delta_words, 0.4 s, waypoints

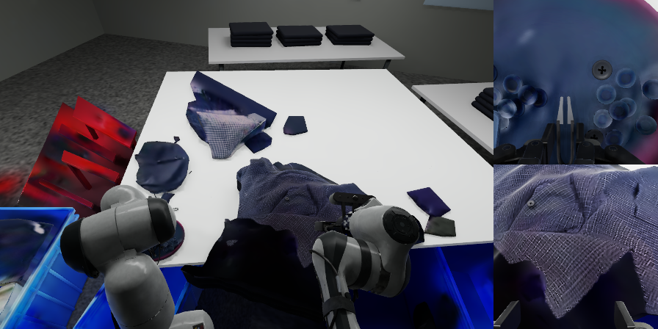R 306 701 382, 1 89 46, 100 3 -8, 89. L -407 1079 502, -1 100 0, 90 0 -44, 25. Camera 1096, 2 72 69, 100 -2 0

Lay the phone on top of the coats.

L right 1 up 14 near 1 tipaway 0 open 2
